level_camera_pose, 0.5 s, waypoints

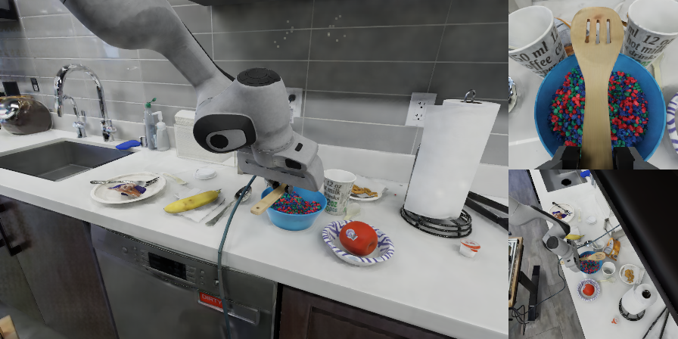R 70 273 554, 23 90 38, 84 1 -53, 23. Camera 400, 1 38 92, 100 -1 0
R518568388523590538584501447023

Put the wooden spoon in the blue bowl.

R520576390524589538585500447013
